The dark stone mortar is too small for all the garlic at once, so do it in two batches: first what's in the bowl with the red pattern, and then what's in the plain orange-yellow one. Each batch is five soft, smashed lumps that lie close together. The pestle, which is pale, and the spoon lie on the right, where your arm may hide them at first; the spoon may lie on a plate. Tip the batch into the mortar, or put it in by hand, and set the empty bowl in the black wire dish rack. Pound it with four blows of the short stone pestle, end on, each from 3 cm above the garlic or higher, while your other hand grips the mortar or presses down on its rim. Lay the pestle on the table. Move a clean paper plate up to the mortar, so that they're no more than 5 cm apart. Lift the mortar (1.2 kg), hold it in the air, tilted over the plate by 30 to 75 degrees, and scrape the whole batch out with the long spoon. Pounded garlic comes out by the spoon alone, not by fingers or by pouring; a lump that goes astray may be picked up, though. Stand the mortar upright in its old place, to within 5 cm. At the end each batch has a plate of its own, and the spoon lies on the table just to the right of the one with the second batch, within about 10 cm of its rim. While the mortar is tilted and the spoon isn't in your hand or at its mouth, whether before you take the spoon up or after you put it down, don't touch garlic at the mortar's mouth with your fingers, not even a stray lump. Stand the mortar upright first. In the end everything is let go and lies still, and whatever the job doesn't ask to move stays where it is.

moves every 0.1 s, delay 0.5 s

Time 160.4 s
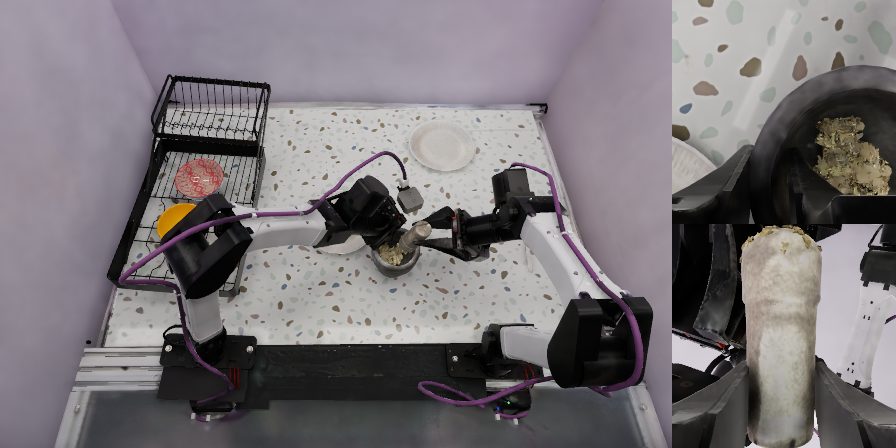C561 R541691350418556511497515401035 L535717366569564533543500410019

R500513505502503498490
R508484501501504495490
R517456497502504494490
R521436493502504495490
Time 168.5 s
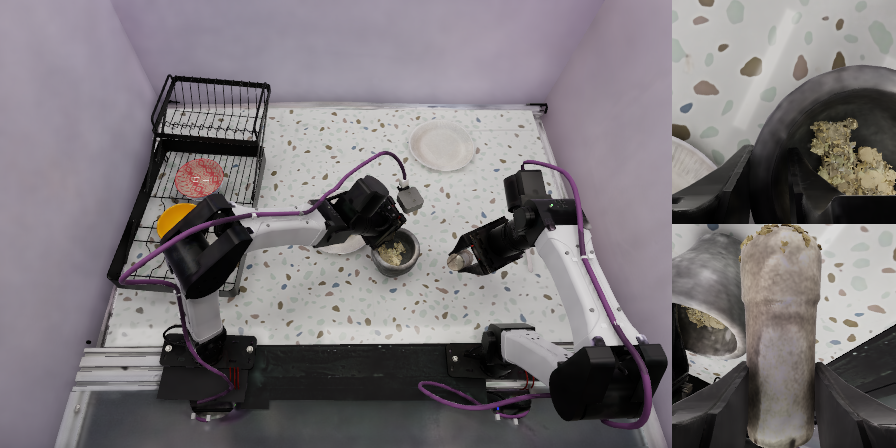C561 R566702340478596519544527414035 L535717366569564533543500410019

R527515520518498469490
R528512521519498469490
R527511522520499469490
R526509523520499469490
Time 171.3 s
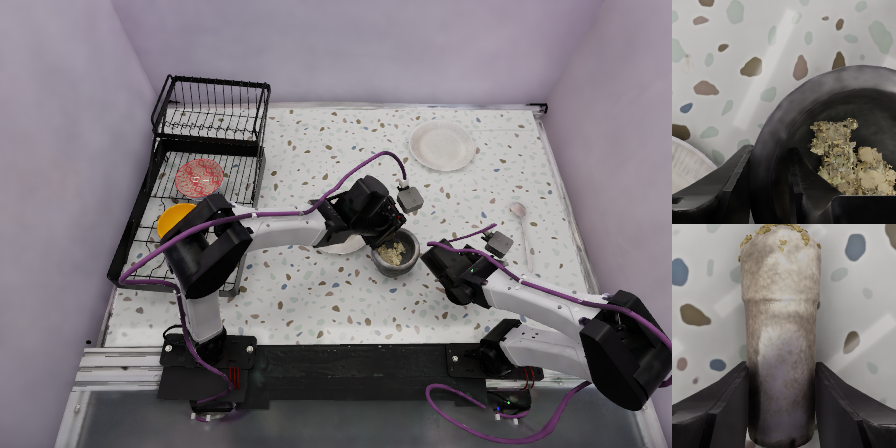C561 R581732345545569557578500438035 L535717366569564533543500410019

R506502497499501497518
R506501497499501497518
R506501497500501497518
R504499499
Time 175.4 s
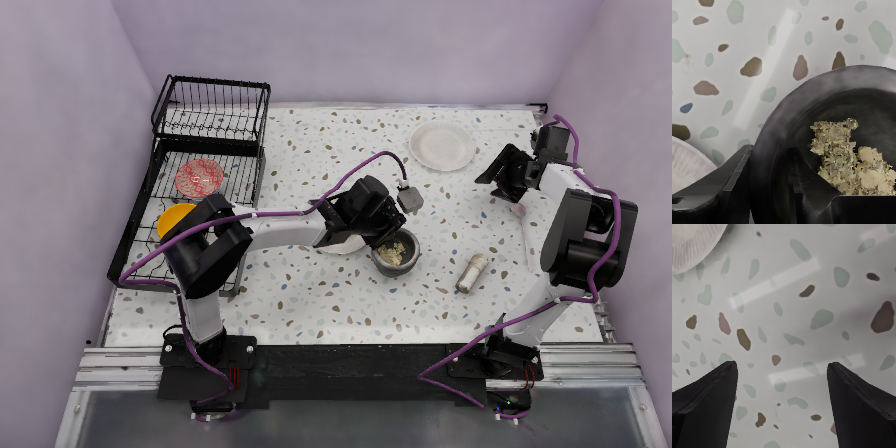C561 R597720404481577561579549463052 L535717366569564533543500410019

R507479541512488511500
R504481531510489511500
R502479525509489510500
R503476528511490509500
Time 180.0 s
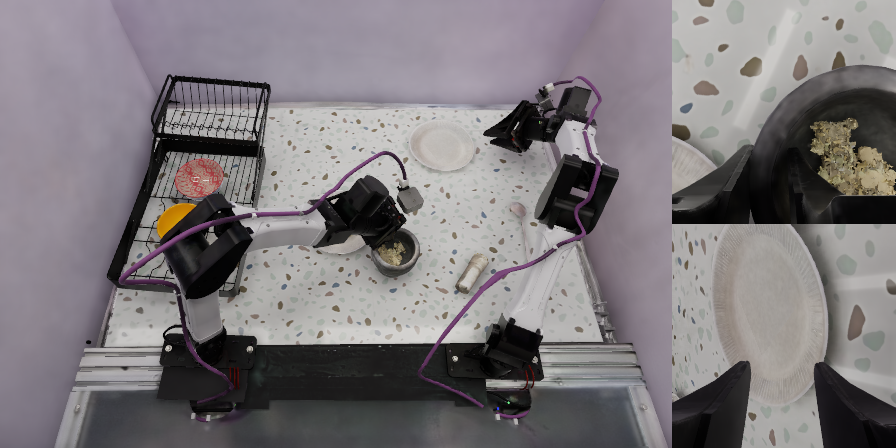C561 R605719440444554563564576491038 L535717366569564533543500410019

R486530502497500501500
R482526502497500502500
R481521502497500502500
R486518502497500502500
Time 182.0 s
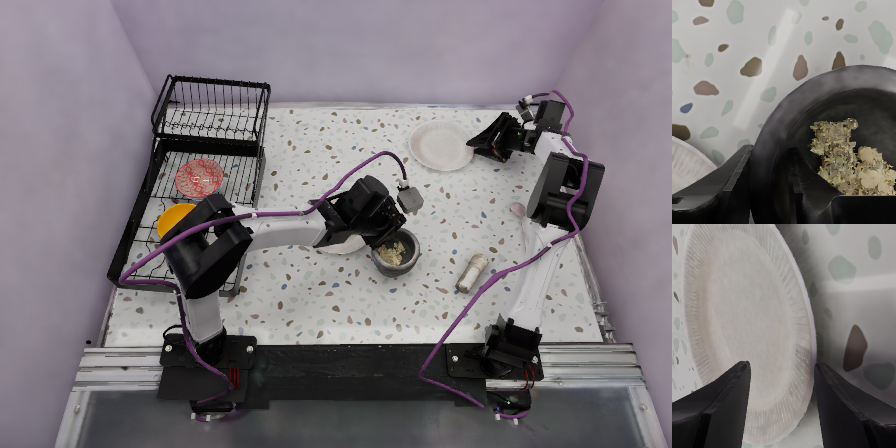C561 R597729442445554563564576491038 L535717366569564533543500410019

R499504499
R500504499
R501504499
R501504499
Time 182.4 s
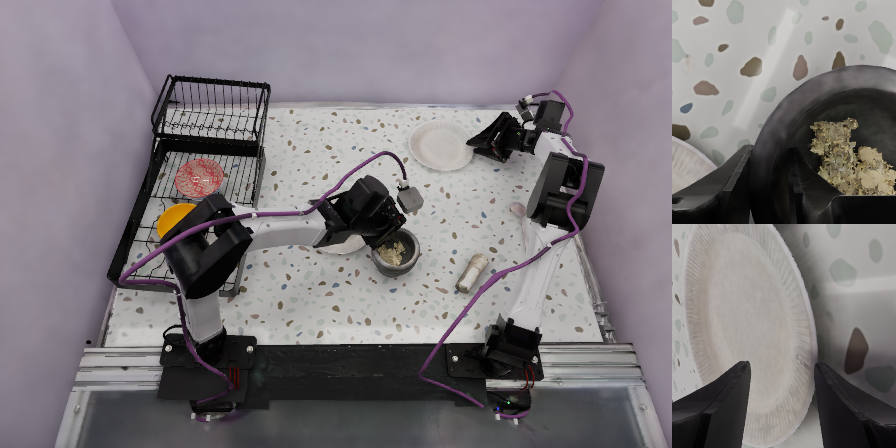C561 R596729442445554564564576491038 L535717366569564533543500410019

R501504499
R500504499
R501504499
R501504499
R500504499
R501503500
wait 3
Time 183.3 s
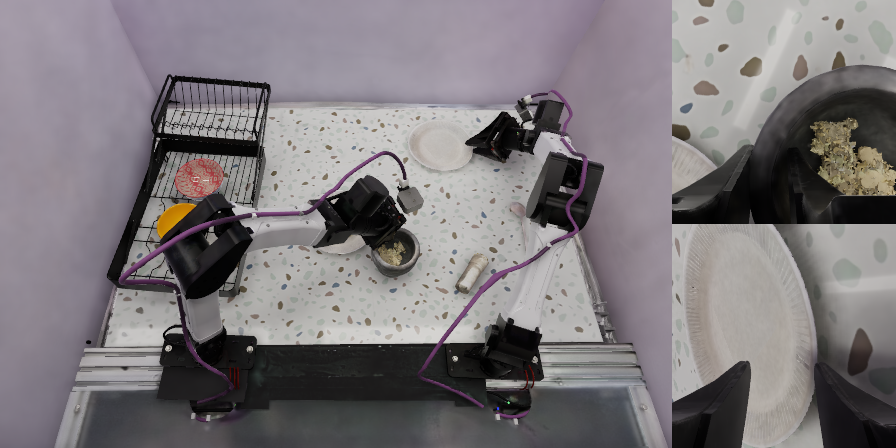C561 R596729442445554564564576491038 L535717366569564533543500410019

hold
R500499500500500500463
R500499500500500500463
R500499500500500500477
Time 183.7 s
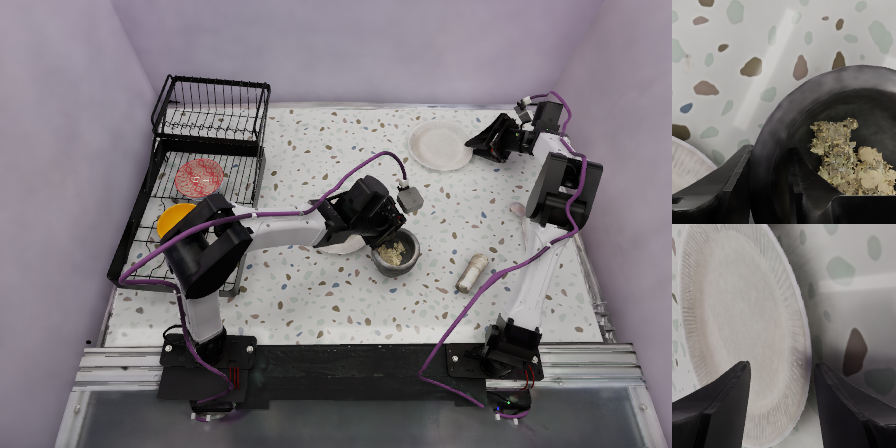C561 R596730442444554563564576491038 L535717366569564533543500410019

hold
hold
hold
R502497500501500500497
R503493500501500501497
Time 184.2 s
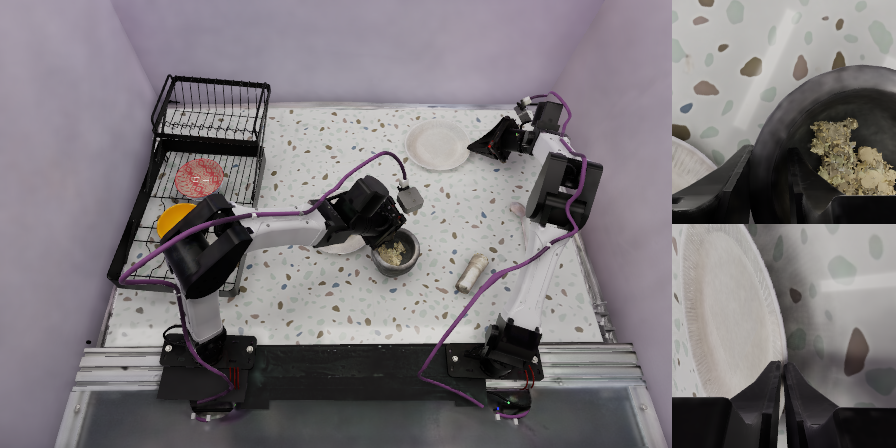C561 R596730442444554563563577491005 L535717366569564533543500410019

R503483499501500506497
R503473499502500510497
R500464491502500515497
R498456483503500518497
R492455471504500517497
R486452464506499515498
R485450470509498511498
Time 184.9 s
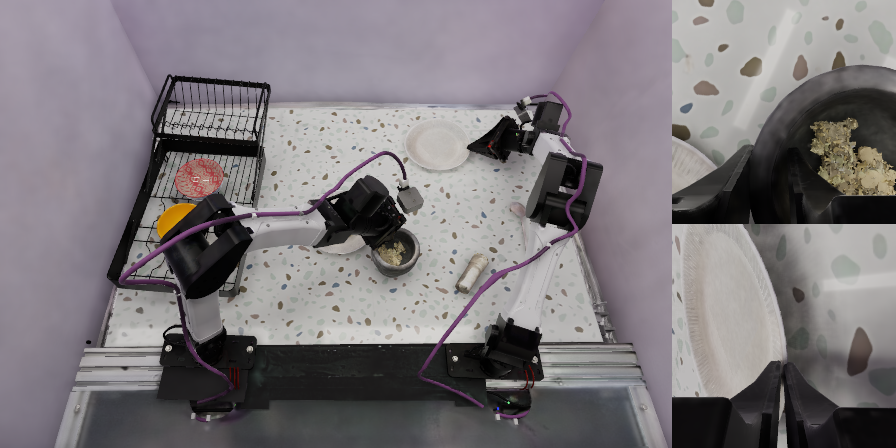C561 R595730442443553563562578491004 L535717366569564533543500410019

R483452472511498509498
R484458470511498507498
R482464463509498507498
R481467462509498507498
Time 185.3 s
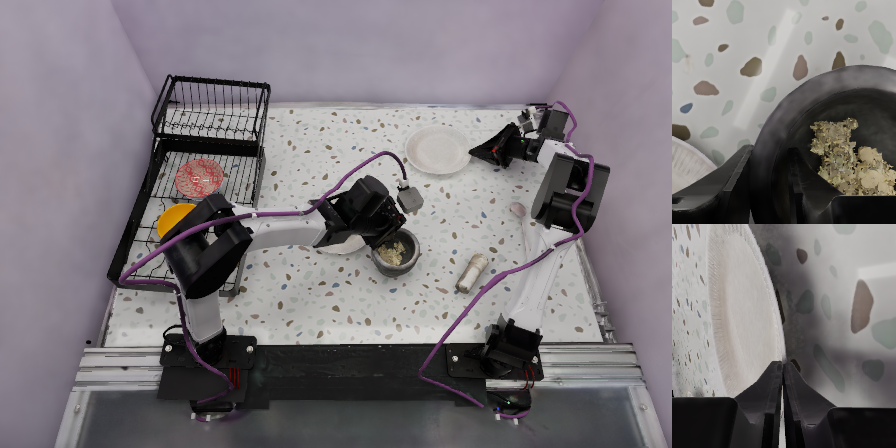C561 R595729435438548562551585485003 L535717366569564533543500410019

R482469463509498506498
R482472463509498505498
R482476462509498504498
R481479462508498503498
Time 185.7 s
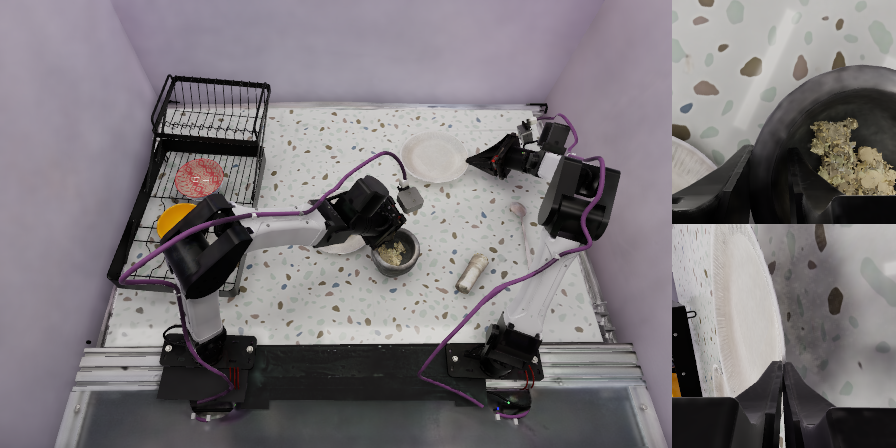C561 R589724424435543563545588486003 L535717366569564533543500410019

R480481461508498503498
R480485463508498502498
R480488464508498501498
R484489472507498501498
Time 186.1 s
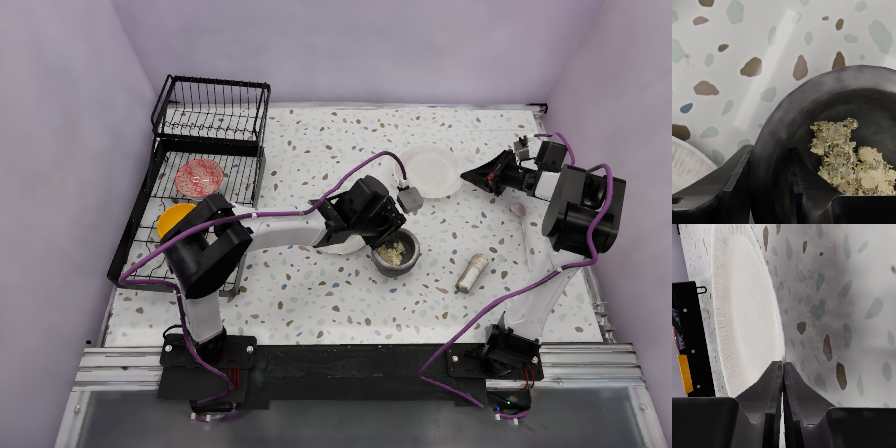C561 R583722409434539564541590487003 L535717366569564533543500410019

R487494480507498500498
R490497487507498500498
R490500489506498499498
R492497493505498500498
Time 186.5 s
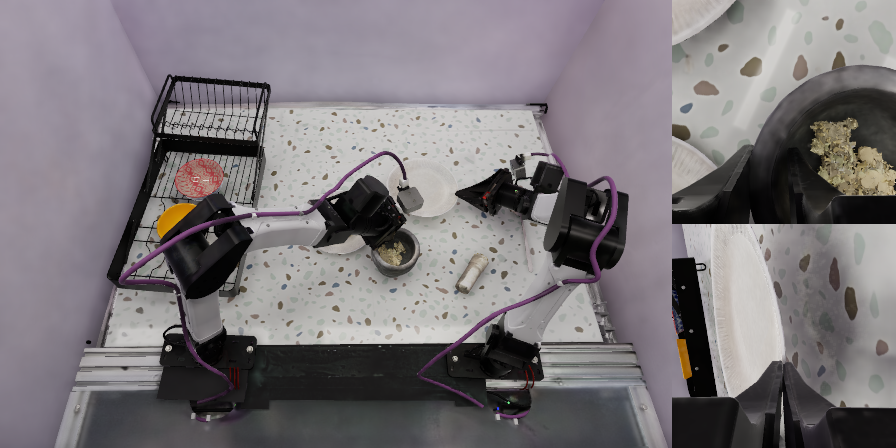C561 R579723397434538564540591487003 L535717366569564533543500410019

R494498498505498499498
R497500501504498499498
R497503501503499499498
R497507500
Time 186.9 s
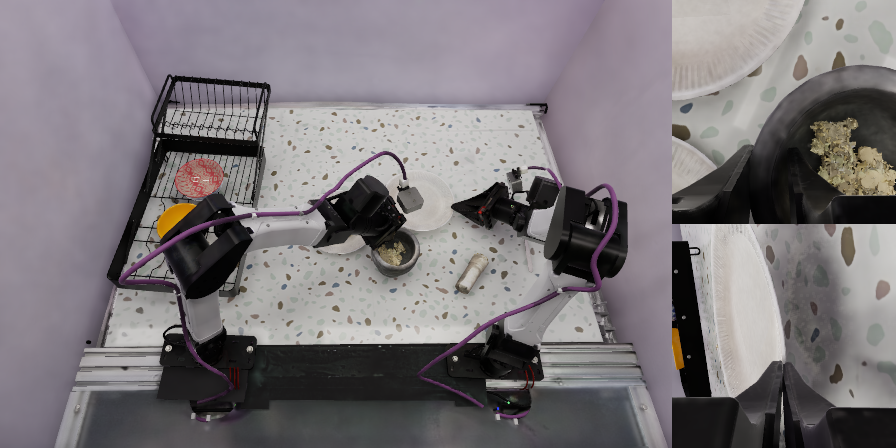C561 R576726390434538565541591489003 L535717366569564533543500410019

R497507500502498499498
R496507500502498499498
R496506500503498498498
R496502500503498499498
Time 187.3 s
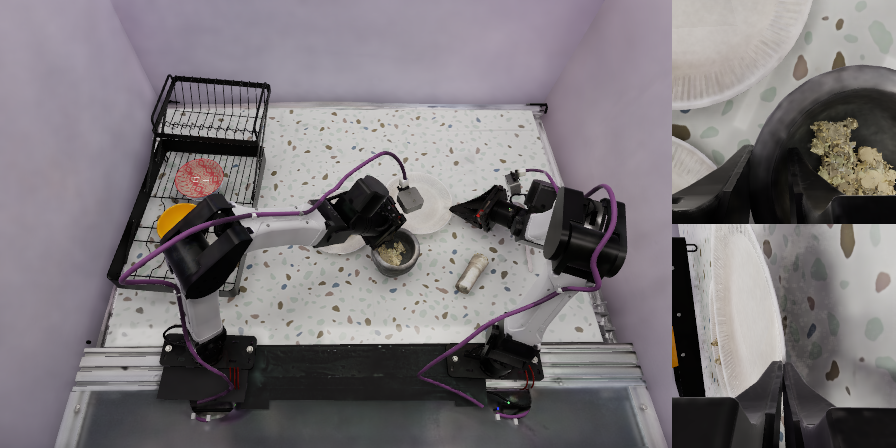C561 R575726389434537566542590491003 L535717366569564533543500410019

R497499500503498499498
R497498500503498499498
R497497499503498500498
R497497499503498500498
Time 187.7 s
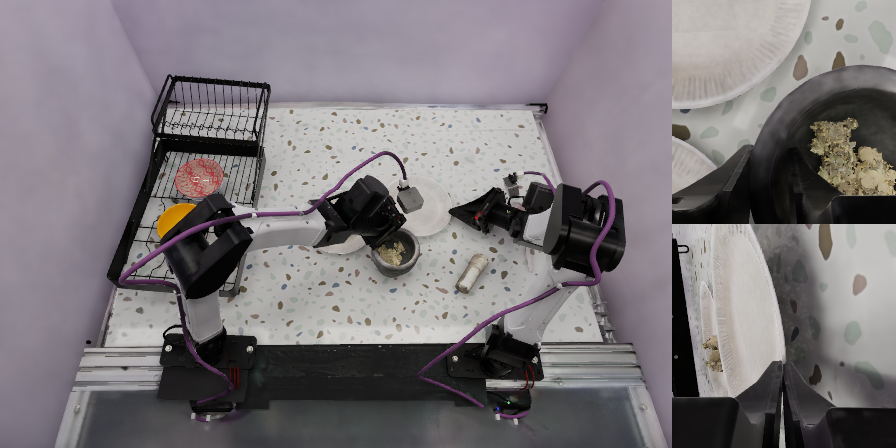C561 R575729390435538565542590490003 L535717366569564533543500410019

R496497499
R496498499
R496498498
R497499497
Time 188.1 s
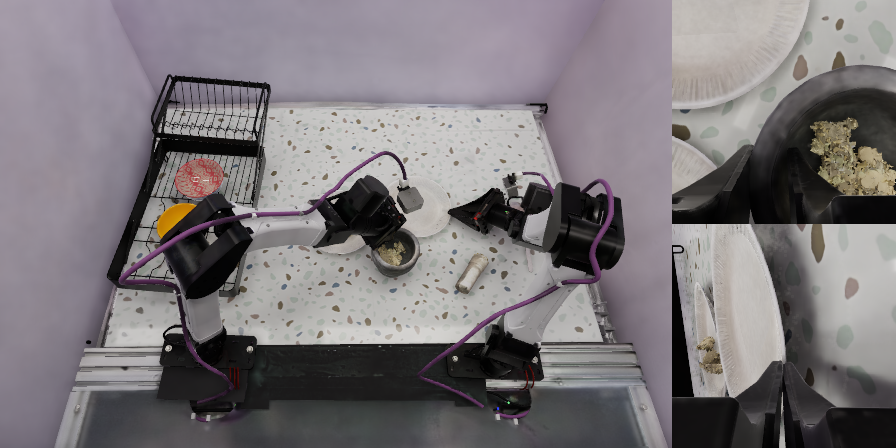C561 R575730390435538565543590491003 L535717366569564533543500410019

R498499497
R498499498
R499499499
hold
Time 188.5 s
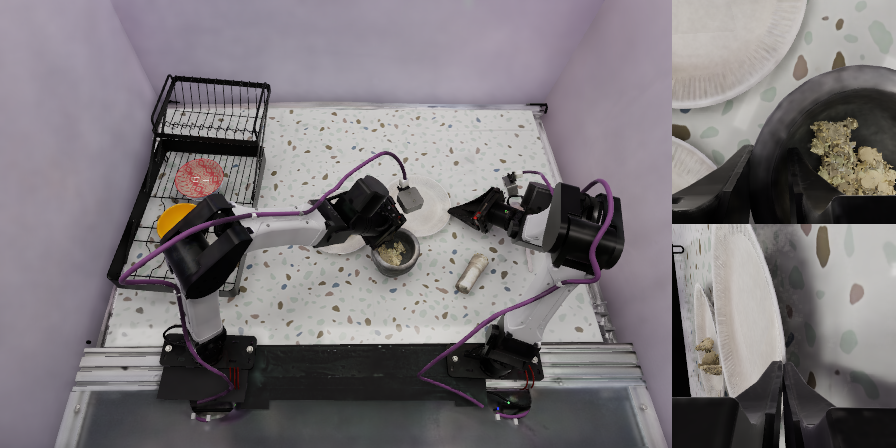C561 R575730390435537566544589493003 L535717366569564533543500410019

hold
hold
hold
hold
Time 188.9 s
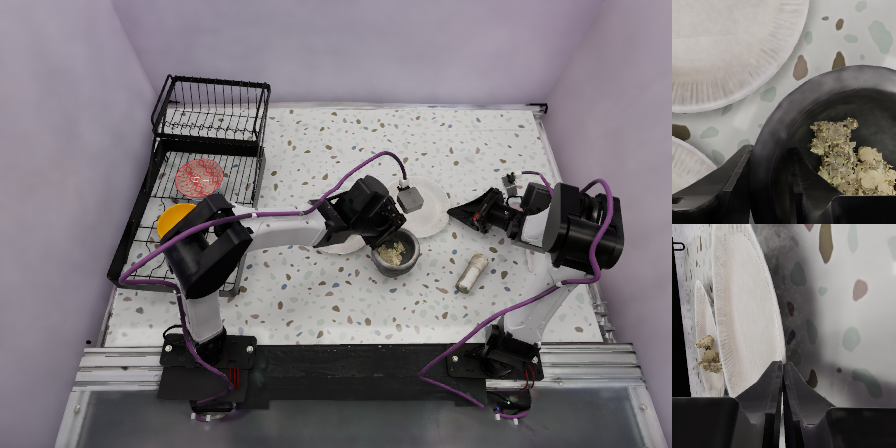C561 R575730390434537566544590493003 L535717366569564533543500410019

R500500500499501500520
R500500500499501500520
R500500500499500500518
hold
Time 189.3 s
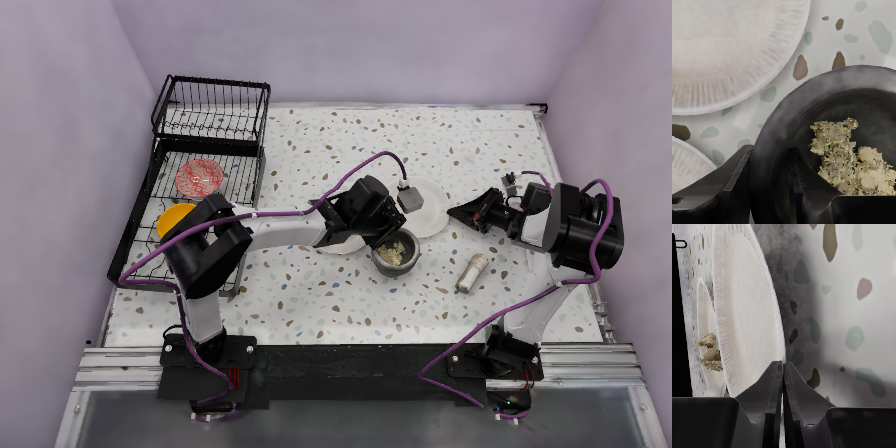C561 R574729390434537565544590494003 L535717366569564533543500410019

hold
hold
hold
R502499500
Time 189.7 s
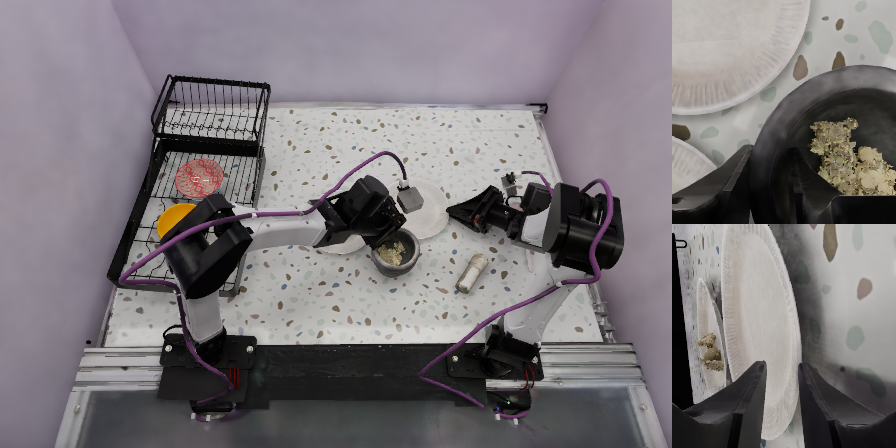C561 R574729390434537565544590494021 L535717366569564533543500410019

R505497500
R510493500
R516487501
R520477502
R525467505504501499500
